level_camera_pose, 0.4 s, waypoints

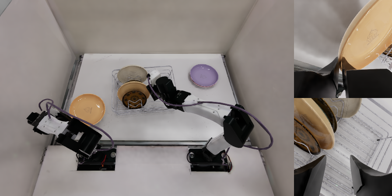R 39 762 494, -44 53 73, 78 -17 60, 45. L -399 845 331, 12 80 58, 58 -53 62, 4. Camera 940, 0 87 50, 100 0 0
R510690374456553573578483560045 L400711333512580558558447562004

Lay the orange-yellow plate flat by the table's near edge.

R505687375451548573569470566046 L408721328527582550551444565000
